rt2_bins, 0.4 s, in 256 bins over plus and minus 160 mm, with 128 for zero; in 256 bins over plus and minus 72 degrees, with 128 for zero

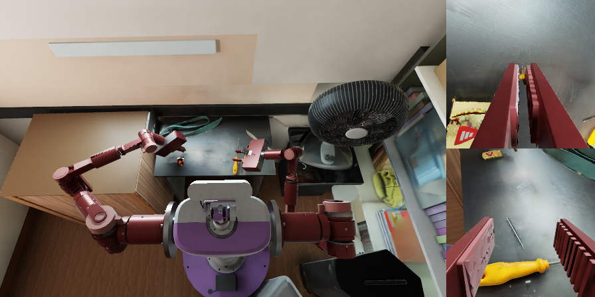R 418 -68 229, 28 77 -57, 94 -33 1, 42. L 494 230 165, 19 -44 -88, 33 -81 48, 5. Camera -137 -16 1358, 47 1 -88, -1 -100 -2

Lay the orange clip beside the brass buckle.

0 128 128 128 128 128 128 138 127 127 122 128 128 128 255
